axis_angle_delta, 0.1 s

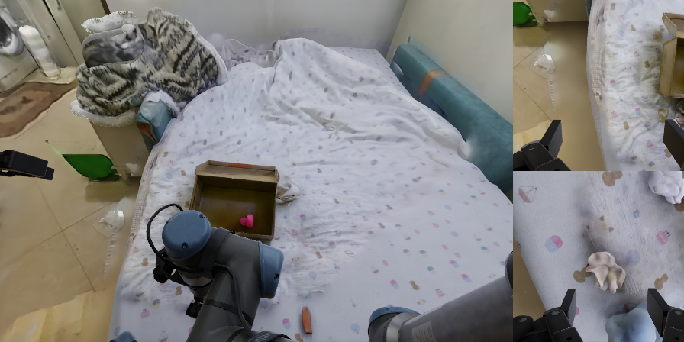R 261 46 339, 0 0 -100, 95 -31 0, 65. L 371 353 664, 50 2 -87, -1 -100 -3, 88. Camera 67 -63 987, 69 -1 -72, -1 -100 0

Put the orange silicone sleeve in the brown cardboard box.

right position: 0.1 -2.7 0.5; rotation: 0.00 0.00 -1.00 7.1; gripper: 6.5
